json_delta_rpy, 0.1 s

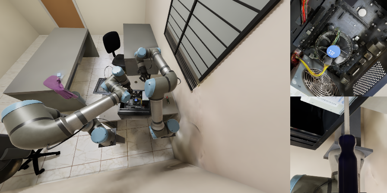R 449 -139 359, -76 -25 -59, 35 -93 -6, 20. L 394 48 335, 11 -18 -98, 85 53 0, 12. Camera -110 5 1075, 48 -12 -87, -13 -99 6

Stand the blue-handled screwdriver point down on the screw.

{"right": {"position": {"x": 2.1, "y": 3.5, "z": 0.2}, "rotation": {"roll": -0.5, "pitch": 0.8, "yaw": 0.0}, "grip": 0.00}}
